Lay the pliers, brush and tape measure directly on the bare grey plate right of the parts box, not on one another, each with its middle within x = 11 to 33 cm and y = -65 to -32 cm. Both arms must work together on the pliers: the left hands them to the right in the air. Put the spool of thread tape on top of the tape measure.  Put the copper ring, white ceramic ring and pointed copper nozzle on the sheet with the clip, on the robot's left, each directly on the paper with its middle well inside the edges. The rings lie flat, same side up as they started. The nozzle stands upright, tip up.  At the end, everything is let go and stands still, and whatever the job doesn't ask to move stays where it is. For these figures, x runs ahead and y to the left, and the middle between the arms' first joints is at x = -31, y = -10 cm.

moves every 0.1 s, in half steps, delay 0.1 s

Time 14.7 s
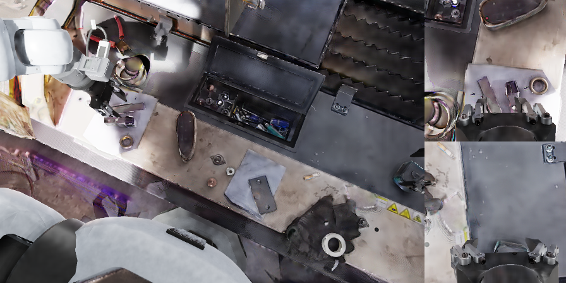C573 R625680286489599509547497588085e604566201 L437683334519598503474508404051e380545278

R424500511502472495500 L488496573518524521500
R425498513502470495500 L485498572519526522500
R423498514503470497500 L485500570521526524500
R425498513505470496500 L483500571521524524500
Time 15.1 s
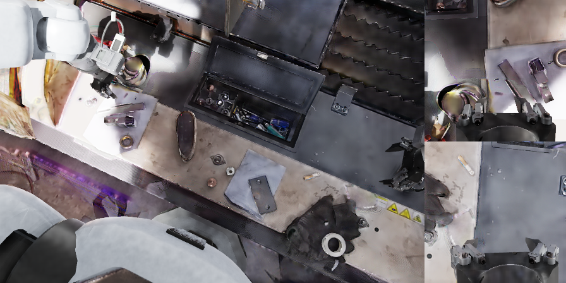C573 R609680288491599509527494596085e602563201 L433682351503599515453515413051e390543286

R425498513504468494500 L484500568519522522500
R422498512502468495500 L485500570519520522500e540502531
R423498514502468495500e497494512 L487502571516518521505e541506534
R425500513504468494500e497496512 L491502569513516520505
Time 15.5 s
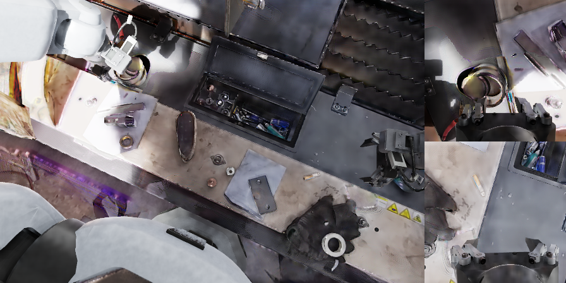C573 R596680291493599510508491599085e601560202 L430681363492596527440517422051e399542291

R422502512505466496500 L493500573510514522505
R423502509503466497500 L497500573505512522500
R426500510502466495500 L503502573502510519500
R426500510504466494500 L504504570501510517500
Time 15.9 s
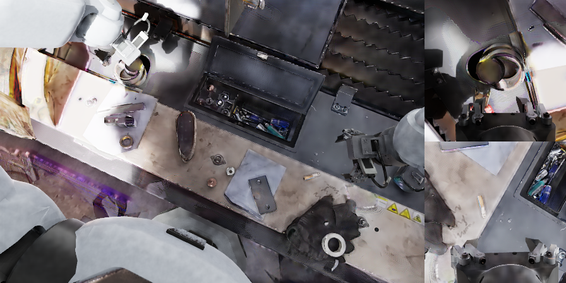C573 R582680294494599512485488598085e599559206 L429681377480592533430511429056e410543298

R423500509504464494500 L504506559499508513500
R425502509502464495500 L504508550500506511500e529526531
R426502510502466495500 L504510540500504509505e518526527
R426502510504466494500 L505514533498502505505
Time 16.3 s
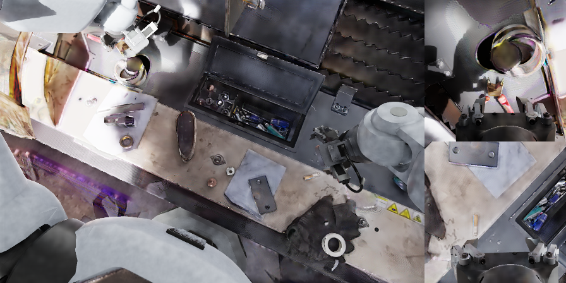C573 R567679296496599513461486591085e596555212 L429682388473590534426504433057e418547304

R423500509504464494500 L504514524500502504500
R423500509502466495500 L504514520500502504500
R426502510504466494500 L505516511
R426502510504466494500e482496543 L504516509499502503500
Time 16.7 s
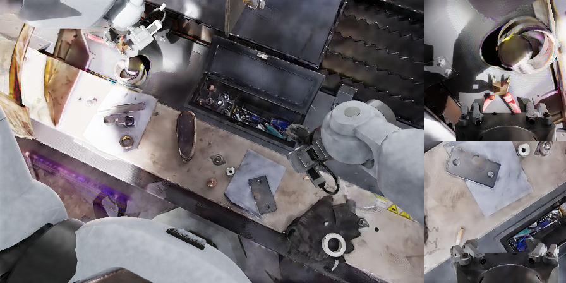C573 R552679299497599516440486579085e591552220 L429685393471589534425501434061e421551308

R424502507502466495500e480498544 L504516505
R425502509502466495500 L505516502
R426502510504466494500 L504516500
R426500510504468494500 L504518500
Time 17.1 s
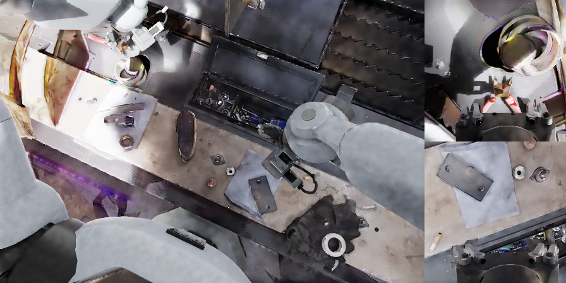C573 R538679301497598518423487562085e586551229 L429688393470589534425500434061e423553310

R425500509502468495500 L504512500
R426500510502468495500 L504506500
R427502512502470495500 L504502500
R428500514504470494500 L504502500
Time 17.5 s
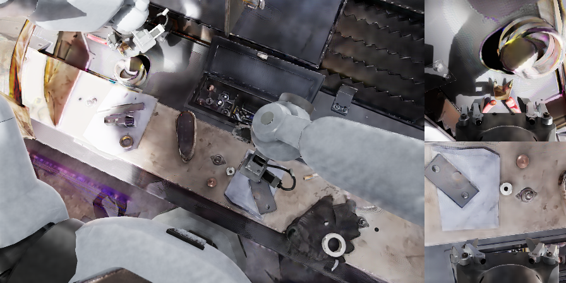C573 R523679303497598519410489543085e579549238 L429689393470589534425500434061e423554311

R428500514504472494500
R427500512503474497500e476518545
R428500514503474497500e483526547
R425500513503474497500
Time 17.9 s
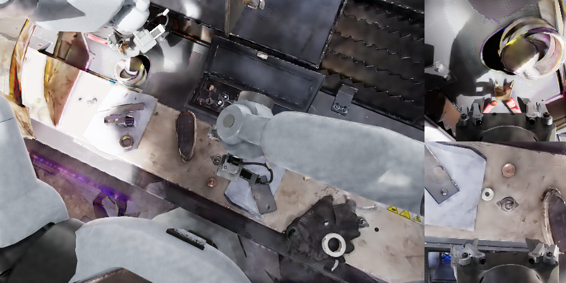C573 R509680305497598521403492525085e571550247 L430689394470589534425500434061e423554311

R427500512503476497500
R433500512503480497500e477528543
R444500511501484497500e493538540
R448500510500486500500
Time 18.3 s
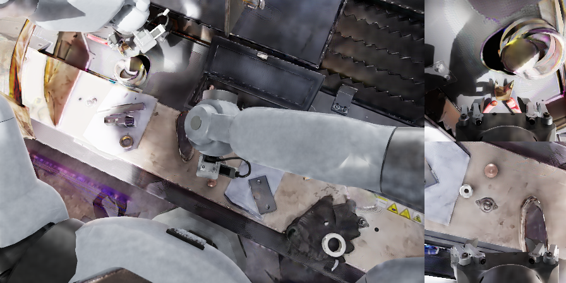C573 R494680307497597523400495508085e566554256 L430689394470589534425500434061e423554311

R458498509502488499500
R466498506501490497500e496530526
R472500506499492498500e507540525
R471502504
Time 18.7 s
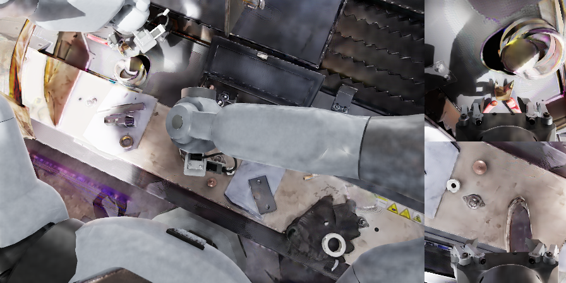C573 R488680308497597523400497501085e564558260 L430689394470589534425500434061e423554311

R478500505500496500500
R482500504e505530517
R490500502e517538514
R486500502
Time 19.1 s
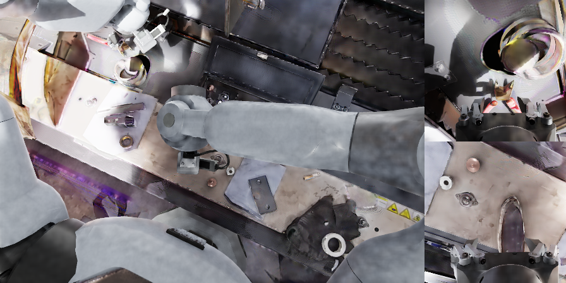C573 R485680308497597523400497499085e564563263 L430689394470589534425500434061e423554311

R485498505501498502500
R484500503e504528514
R484500503e505536517
R486500502
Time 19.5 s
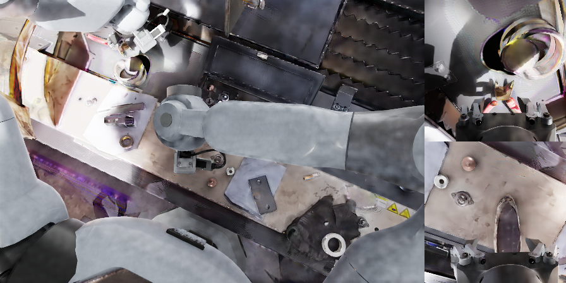C573 R482680309496597523400497498085e566567265 L430689394470589534425500434061e423554311

R493498503
hold
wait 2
R494514507500498500500 L492510501500502500500
R492526512500494500500 L484520503500504500500
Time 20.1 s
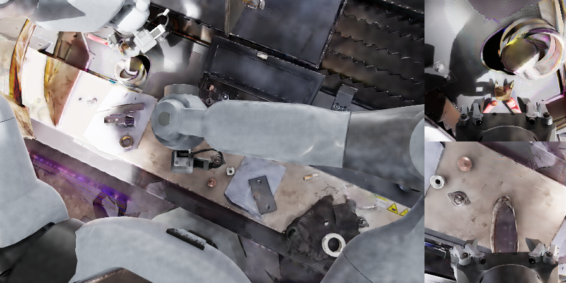C573 R481680309496597523400496497085e566570267 L430690394470589534424500435061e423555311

R494532511499494498500 L479526502498504501500
R496530511499494498500e508550518 L481524502498504501500
R495526509e513556516 L486518508
R493524505 L488516507
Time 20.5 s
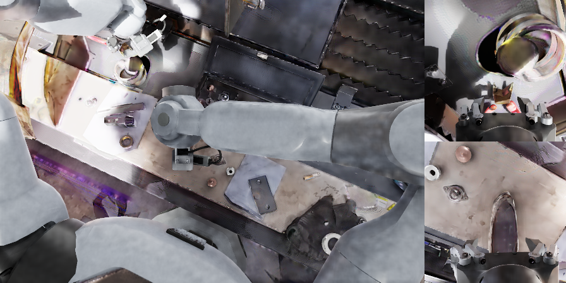C573 R480685312496597524400497493085e565576270 L428694394472589535422500437061e422557312

R496516506 L490514507
R497516503e509534507 L490512507
R499516503e513542505 L490510507
R496514502 L490512507
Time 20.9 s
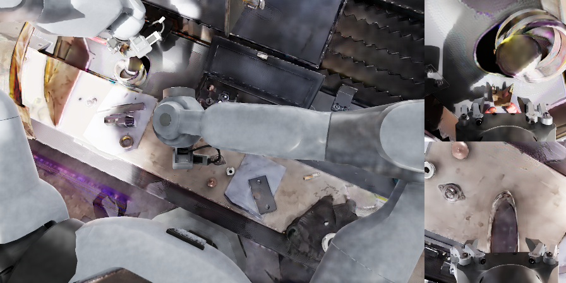C573 R479689313496597524400497493085e566582272 L427697395472589535422500437061e422559314

R499512503 L492512506
R500512504 L492512506
R499514503e508532503 L493506505500500500461
R499514503e510536502 L494502502500500500461
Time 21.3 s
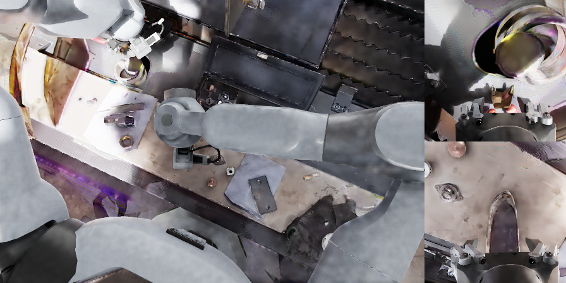C573 R479691313495597523400497493085e567586272 L426699396471589535422500437056e422560315

R497510499499498503460 L496500502500500500472
R501502502500498500460 L496500502500500500487
R501500502500500500467 L496500502500500500487
R499500498500500500485e503508501 L496500502500500500487
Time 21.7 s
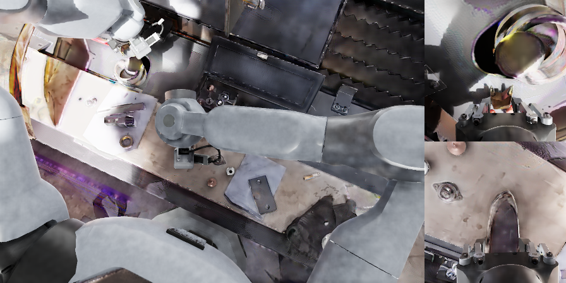C573 R479693314495597524400497492054e568591273 L426699396472589535422500437036e422561315

R499500498500500500489
R499502498498500501489
R500502500500500500489
hold
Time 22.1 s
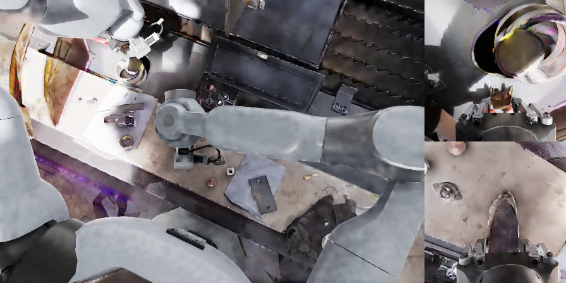C573 R479693314495597523400497492054e568591273 L426699397472589535422500437036e422561315

R502480499 L498478501
R504458498 L498456501
R520442502500508500490 L502434504502512499490
R537442504500516500490 L505426502502522499490
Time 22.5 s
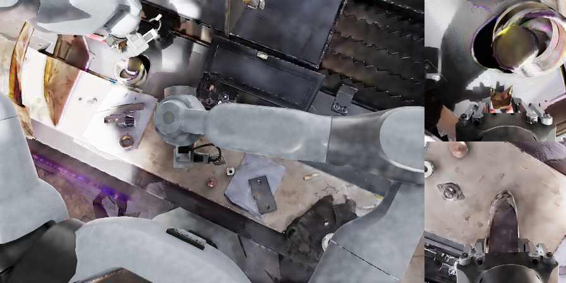C573 R480688313495597523400496494054e570589271 L425694396472590535421499439036e421557312

R554460505502520499490 L507426495502524499490
R562474501503520501490e534462463 L512426493502526499490
R571488497500522500490e535462461 L523432483500528500490
R574494500501524497490 L533438477500530500490
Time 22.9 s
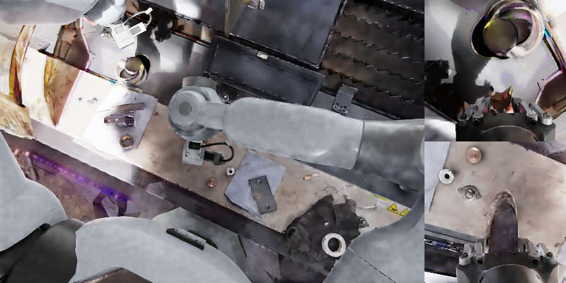C573 R492681314498597523401496510054e577583265 L428679394480589540410500456036e415546303

R574502499501526497490 L547454467500532500490e472464456
R571502497500526500490 L552464464502534499490e474470459
R571502497500528500490e528474464 L561480456499536498490
R574502499500528500490e522468464 L561488454500536500490
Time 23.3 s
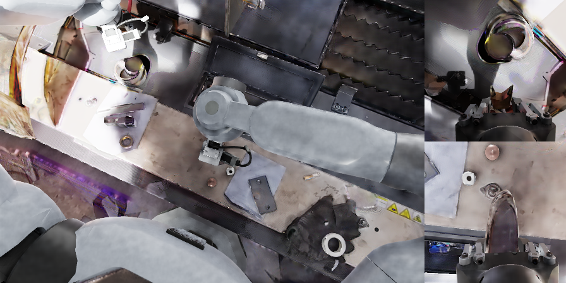C573 R505682314502597523404496526054e583581259 L437672388489589543403500476036e412540296

R574500500501528497490 L559494455500538500490
R574502500501532497490 L559496455500538500490
R571504497500532500490 L557496456500538500490
R573502497500530500490e518480466 L557496456500538500490e479494483
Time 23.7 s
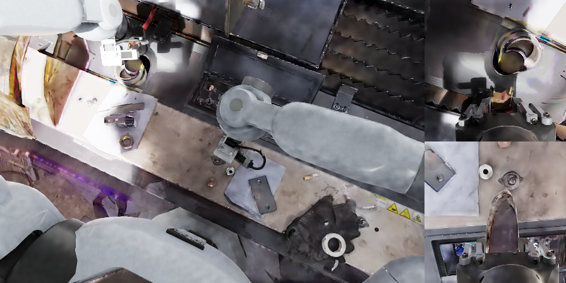C573 R520682314508597522412496546054e588577252 L449671378501589545400500504036e410537291

R574502499500532500490e512474468 L556496458500538500490e477498486
R575500502501532497490 L559496459501538497490
R575502502501534497490 L559494459502538499490
R574502500500534500490 L556496458500538500490
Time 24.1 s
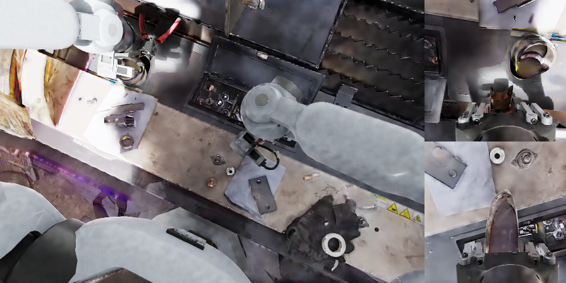C573 R534683314513597520424497565054e592574246 L460671369513589543405499531036e407536288

R574502500500536500490 L557494460500538500490
R574502500500536500490e507482477 L556494463500538500490
R572502499500534500490e504478479 L556494463499538498490
R578498503501536497490 L554494463501538497490e485506500
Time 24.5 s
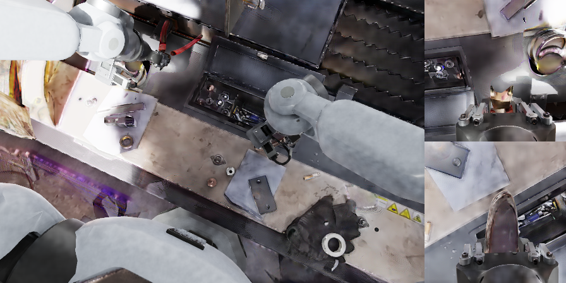C573 R549684313517597516442497582054e595574241 L470671360524590537417499556036e406536287

R575500502501536497490 L554494463502538499490e486506502
R572502501500536500490 L555496461500538500490
R574502500500536500490 L555496461499538498490
R576502500500536500490e503490486 L554496463499538498490
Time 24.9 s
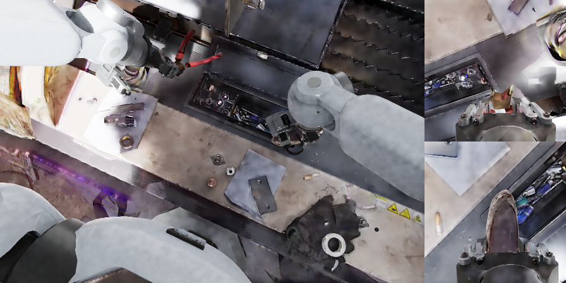C573 R566685314521597511468497595054e597573237 L481671350535590527438500579036e405537288

R574502499500534500490e500484489 L555494465502538499490
R578500503501534497490 L555494465502538499490
R575500502501534497490 L557494464502538499490
R574502500500534500490 L555494467502538499490
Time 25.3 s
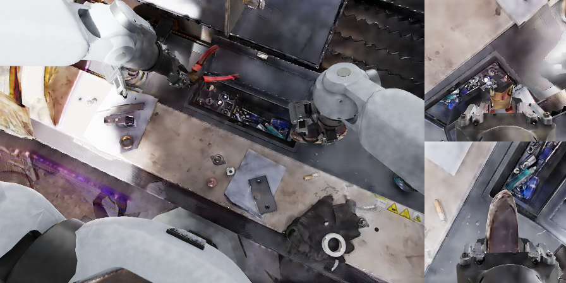C573 R579685314523597506488497599054e598573235 L489671342540590518459500591036e406537290

R574504499500534500490 L557494464502540499490
R576502500500534500490e497490499 L557496464500538500490
R574502499500532500490e492486501 L558496464499538498490e522510521
R580498502501532497490 L560494463501538497490e525510522
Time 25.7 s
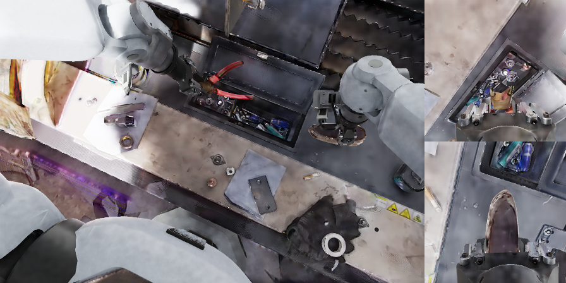C573 R593687313523597500512497599054e599574234 L498671333544590506486500599036e411538293

R577500501501532497490 L562494462501538497490
R576502500500530500490 L561494460502540499490
R574502499500528500490e495498509 L561494460502538499490
R576502500502528499490e490494513 L563494459502538499490
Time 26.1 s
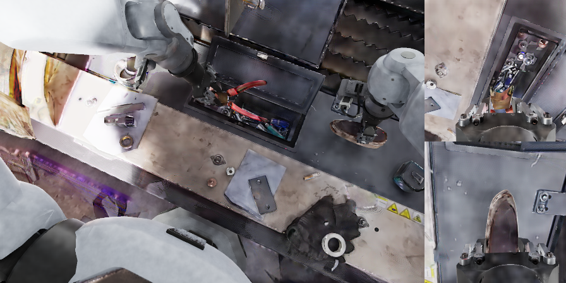C573 R608687312523597495532497595054e599574234 L508670325544590494514500599036e418540297

R577500501501526497490 L565494459499538498490
R577500501499526498490 L565494459499536498490
R570504500500522500490 L564496461502534499490
R566506502500520500490 L564496457502532499490
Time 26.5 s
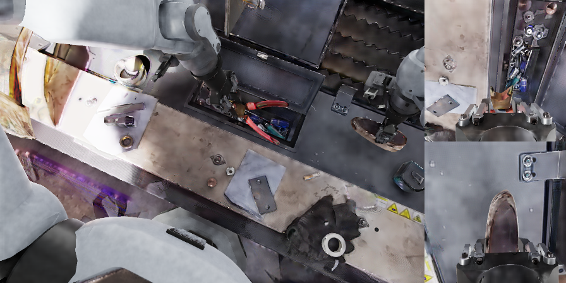C573 R623688312522597491549497587054e598575237 L518670316541590482539501592036e428542300

R556508499500518500490e490504522 L560496458501530497490e532524523
R548510501500514500490e486500523 L558498462499528498490e525530528
R539508500501510497490 L551500467499522498490
R533510501501508497490 L547500473501518497490
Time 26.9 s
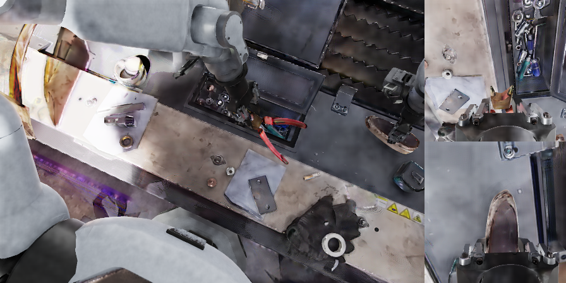C573 R633690312521597489558497581054e597577240 L528670309536590475557500582036e435545304

R519514498 L535504476499514498490
R515514500 L531506480499512498490e508528523
R510514502e491500515 L524508485500510500490e497532528
R507514501e489498516 L523504483499508498490
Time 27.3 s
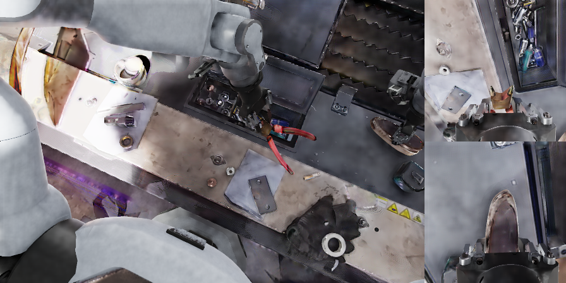C573 R637693311521597489560496580054e597580242 L533672305533590472565500576036e440549306

R506510499 L519506488499506498490
R505510502 L514508492
R501506502 L508504494e490522517
R499508503 L507504497501504497490e485524520
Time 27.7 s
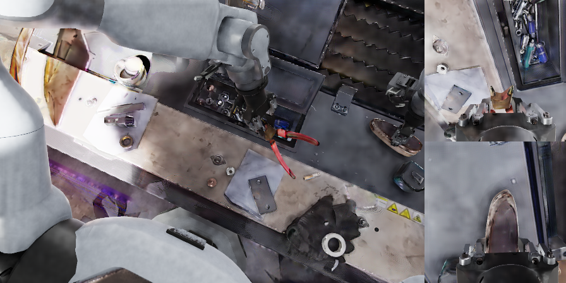C573 R638696311521597488560496580054e596580244 L535675303532590471567501574036e441553309

R499510503 L510506493
R499508503500500500514 L508510494
R499500503500502500514e490494511 L507510495
R500498504500502500511e491492508 L506504498e494516511
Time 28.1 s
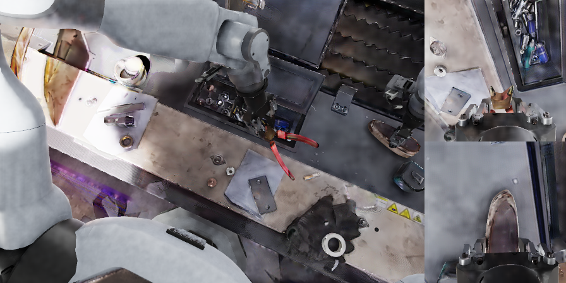C573 R638698311521597488560497580059e596581244 L536676303533590470568500574036e440556312

R503496503 L504500498e491514510
L507496495
L507496495
L506496498
